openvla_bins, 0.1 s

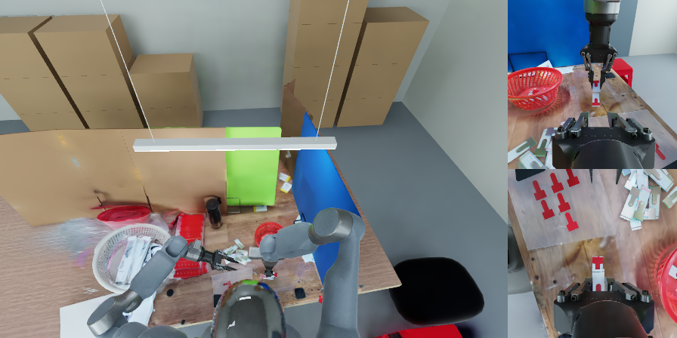R 70 506 1233, 1 66 75, 10 -75 66, 21. L -85 462 1215, 88 40 27, -12 72 -68, 32. Camera 1296, 0 -68 -73

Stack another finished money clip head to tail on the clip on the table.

128 129 129 127 129 129 0 128 128 128 128 128 128 83
